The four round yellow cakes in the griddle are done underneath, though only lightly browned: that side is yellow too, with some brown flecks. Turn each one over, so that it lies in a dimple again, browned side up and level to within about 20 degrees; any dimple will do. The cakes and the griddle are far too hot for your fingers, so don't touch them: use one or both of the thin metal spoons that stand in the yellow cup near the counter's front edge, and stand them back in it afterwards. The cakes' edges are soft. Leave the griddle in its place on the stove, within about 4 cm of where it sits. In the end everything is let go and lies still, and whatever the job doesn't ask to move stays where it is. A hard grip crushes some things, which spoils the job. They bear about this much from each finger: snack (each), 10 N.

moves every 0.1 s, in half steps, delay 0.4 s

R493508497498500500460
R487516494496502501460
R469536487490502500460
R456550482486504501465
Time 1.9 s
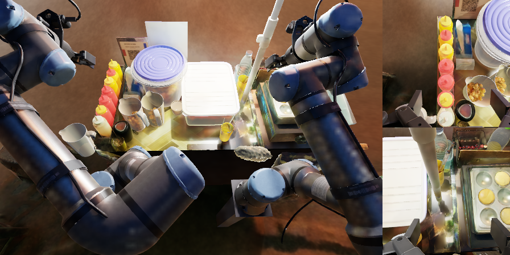C558 R583630394501589547600500499087 L399626391499587549600500503087

R434574475480506502480
R423588469476508502489
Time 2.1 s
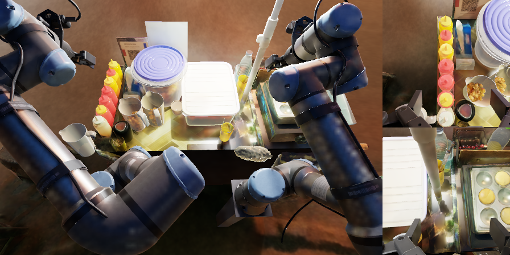C558 R582631394501589546600500499077 L399626391499587549600500503087

R413598467474508503500
R412600465472506503500
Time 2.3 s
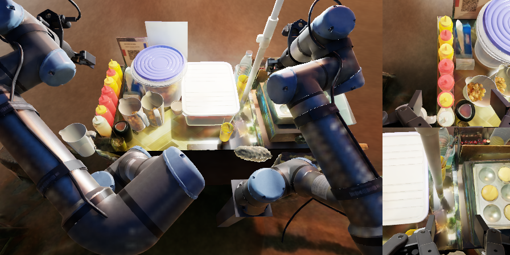C558 R579634393501590543600500498049 L399626391499587549600500503087

R410602466472508503500
R410602466472508501500
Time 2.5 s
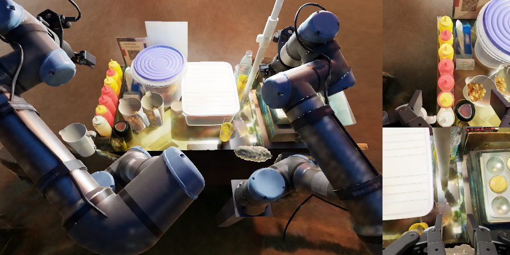C558 R573641390501593537600500496033 L399626391499587549600500503087

R412600465474508501500
R412596465474506503500
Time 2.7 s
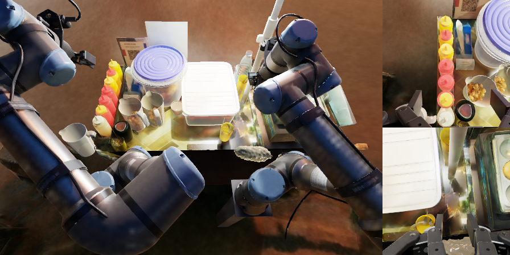C558 R565650387501596529600501494033 L399626391499587549600500503087

R426584471476506502500
R436570475480506502500
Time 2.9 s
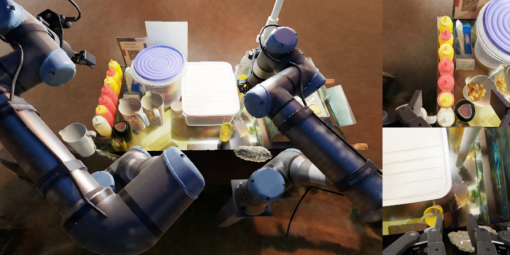C558 R557659384501598521600501491033 L399626391499587549600500503087

R458546483488504500500
R471532487492502501500
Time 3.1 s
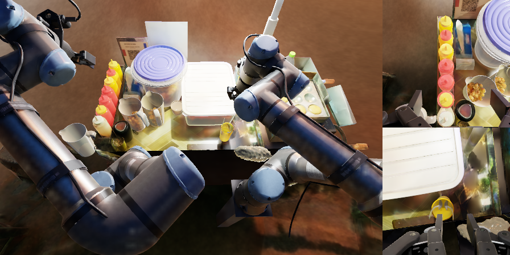C558 R549668381501599513599500489033 L399626391499587549600500503087

R487514496
R494506499
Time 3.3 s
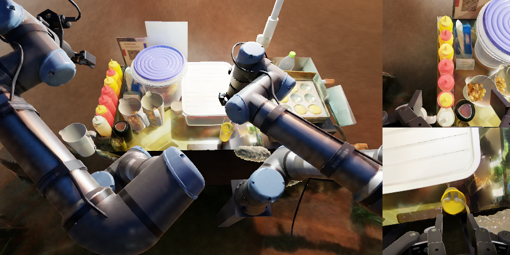C558 R543676379500600505599500487033 L399626391499587549600500503087

hold
hold
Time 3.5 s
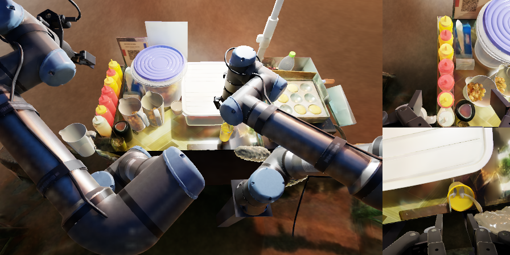C558 R539680377500600501599500486033 L399626391499587549600500503087

hold
R498508500
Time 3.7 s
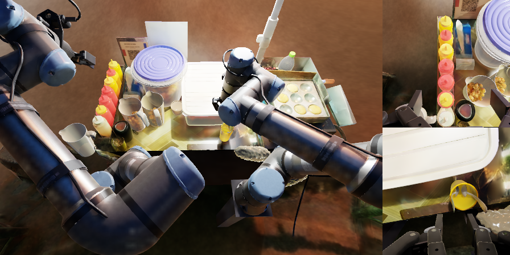C558 R538681377500600500599500486033 L399626391499587549600500503087

R500516500500502500500
R500538500500504500500
R502552498500506500500
R502564498500508500500
R504564497500508500500
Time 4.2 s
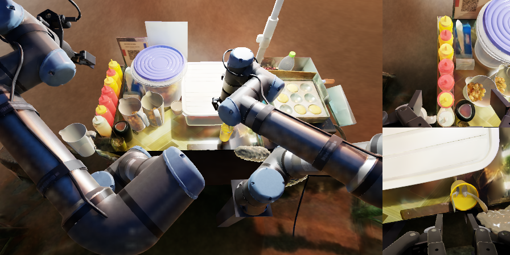C558 R538682377500600500599500486033 L399626391499587549600500503087

R502548500500506500480
R502532500500504500480
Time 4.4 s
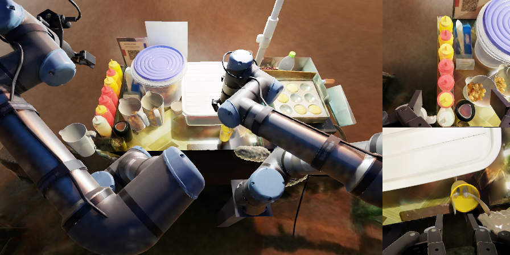C558 R538683377500600500599500485033 L399626391499587549600500503087

R500514500500502500468
R502508500500500500484
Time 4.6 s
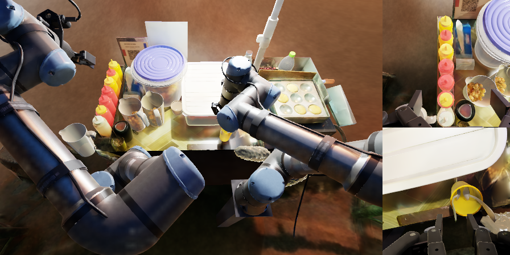C558 R538691376500600500598500482033 L399626391499587549600500503087

R502502500500500500488
hold
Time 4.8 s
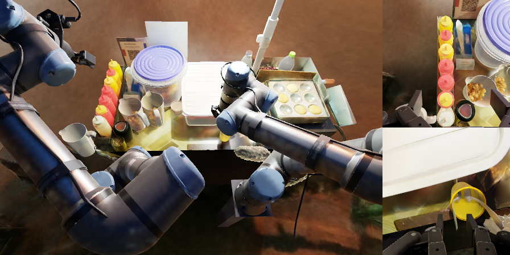C558 R538695376500600500598500480024 L399626391499587549600500503087

hold
hold
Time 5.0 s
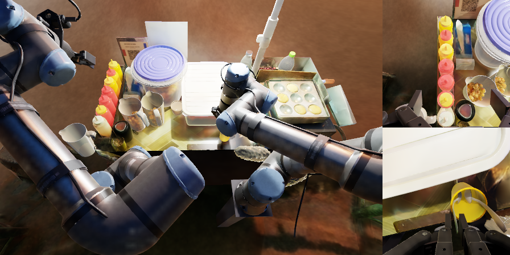C558 R538696376500600500598500479007 L399626391499587549600500503087

R500490500
R500480500
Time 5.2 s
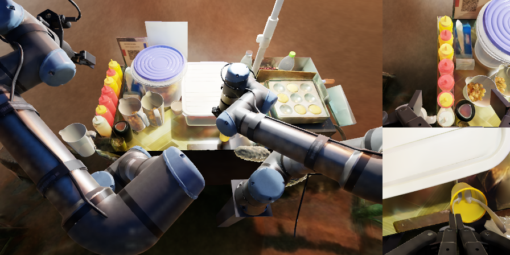C558 R538696376500600500598500480003 L399626391499587549600500503087

R500446500
R500422500
R498388502
R498374502
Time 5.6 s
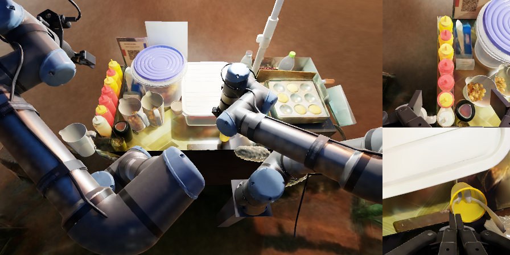C558 R538695376500600500598500480002 L399626391499587549600500503087

R498360502
R500358500
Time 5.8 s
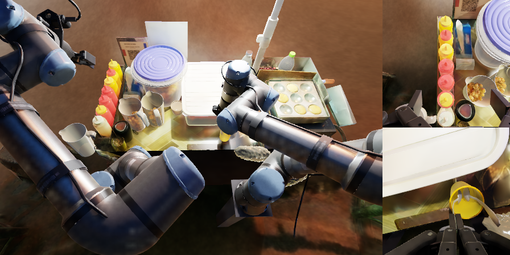C558 R538691376500600500598500479002 L399626391499587549600500503087

R500376500
R500394500
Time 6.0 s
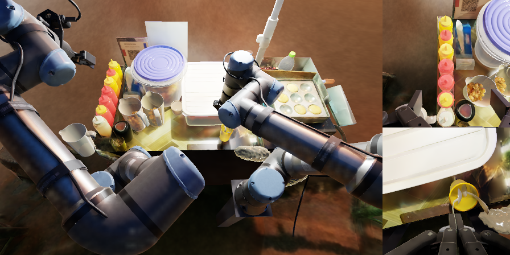C558 R538681376500600500598500479002 L399626391499587549600500503087

R498430500
R498452500
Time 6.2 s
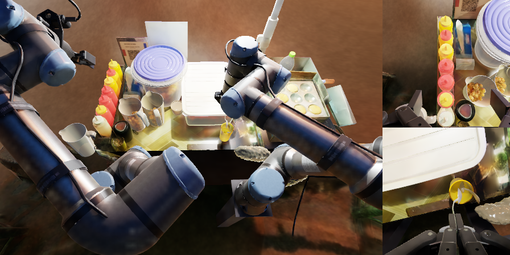C558 R538668377500600500598500479002 L399626391499587549600500503087

R500480500
R500490500
